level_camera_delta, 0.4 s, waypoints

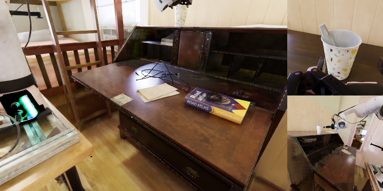R 217 -82 975, 46 25 85, 88 -3 -47, 83. Camera 268, 0 46 89, 100 1 0

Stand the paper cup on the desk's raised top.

R485503497501496503501
